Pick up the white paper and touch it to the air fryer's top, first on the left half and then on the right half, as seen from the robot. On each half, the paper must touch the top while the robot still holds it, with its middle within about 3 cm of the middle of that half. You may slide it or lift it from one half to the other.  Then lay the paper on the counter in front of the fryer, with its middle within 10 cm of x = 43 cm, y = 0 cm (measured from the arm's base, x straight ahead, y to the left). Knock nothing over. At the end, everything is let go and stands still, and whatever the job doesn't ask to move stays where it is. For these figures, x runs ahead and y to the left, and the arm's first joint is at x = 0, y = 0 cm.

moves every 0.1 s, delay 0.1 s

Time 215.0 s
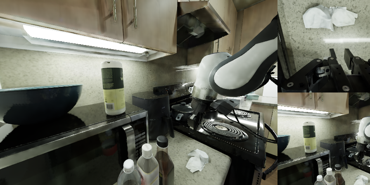C508 R566570352490599513418499443032e623438264

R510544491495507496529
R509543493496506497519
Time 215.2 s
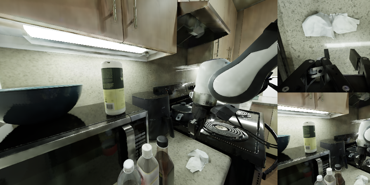C508 R568576350493599510416499446051e619439268

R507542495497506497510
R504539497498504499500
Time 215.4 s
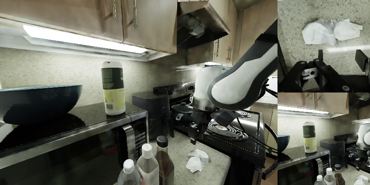C508 R569582349495600508414500448061e616439272

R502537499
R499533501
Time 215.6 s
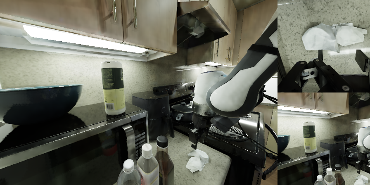C508 R570587349497600507414501449061e613440276

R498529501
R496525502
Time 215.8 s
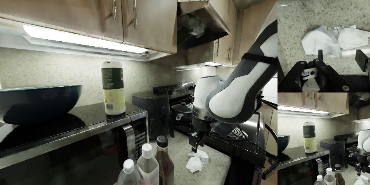C508 R570591349497600507413501451061e610441279

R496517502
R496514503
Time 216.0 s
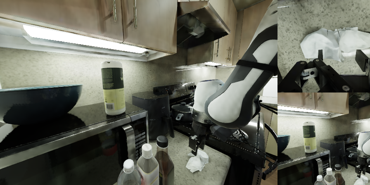C508 R570594349497600507413501451061e608442281

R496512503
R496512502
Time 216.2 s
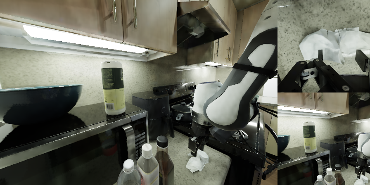C508 R570595349497600507413501451061e607443283

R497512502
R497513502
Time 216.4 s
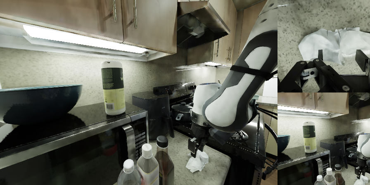C508 R570597349497600507413501451061e606443284

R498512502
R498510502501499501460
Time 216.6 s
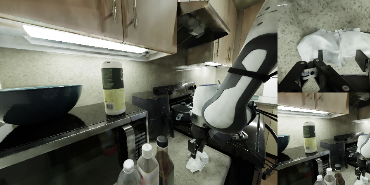C508 R569598349497600507413501451061e605444285

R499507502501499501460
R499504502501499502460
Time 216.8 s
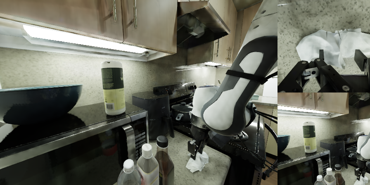C508 R570599349497600507413501451047e604444286

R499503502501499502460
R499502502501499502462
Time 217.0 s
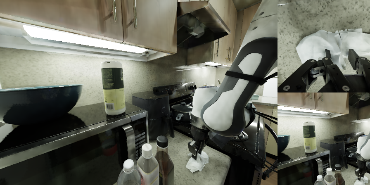C508 R569599350497600507413501451027e604445286

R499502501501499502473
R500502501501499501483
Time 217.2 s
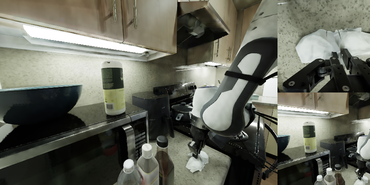C508 R569599350496600508413500451010e603445286

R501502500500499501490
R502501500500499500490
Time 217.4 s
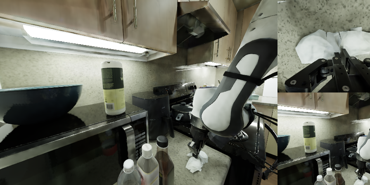C508 R569600350496600508413500451010e603445287

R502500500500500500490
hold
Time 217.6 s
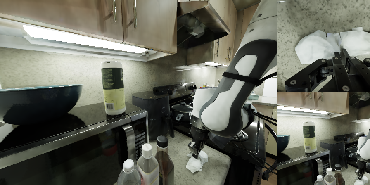C508 R569600350495600508413500451010e603445287

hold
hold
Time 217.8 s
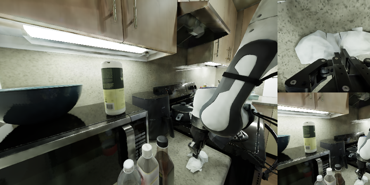C508 R569600350495600508413500451010e603445287

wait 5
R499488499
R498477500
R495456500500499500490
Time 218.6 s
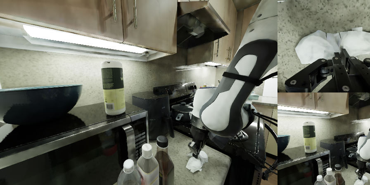C508 R569599351495600509413500450010e604444286

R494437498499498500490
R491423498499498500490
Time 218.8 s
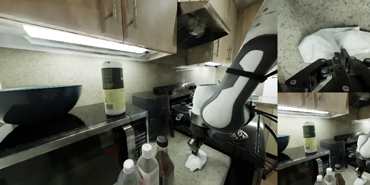C508 R568593351495600509414500448010e607443282

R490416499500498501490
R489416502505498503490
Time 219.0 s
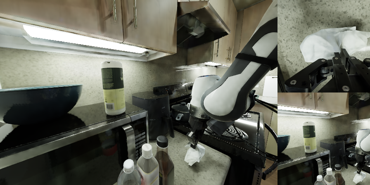C508 R566582352494599509415500447010e614440274

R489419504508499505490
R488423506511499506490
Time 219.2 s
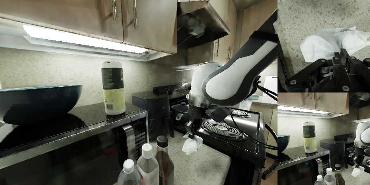C508 R564570355491599514416500445010e620439266

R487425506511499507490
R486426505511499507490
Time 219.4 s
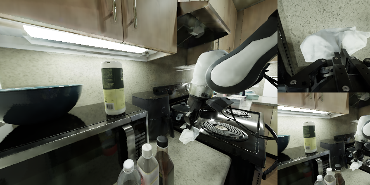C508 R561559357486597521417500444010e625438260

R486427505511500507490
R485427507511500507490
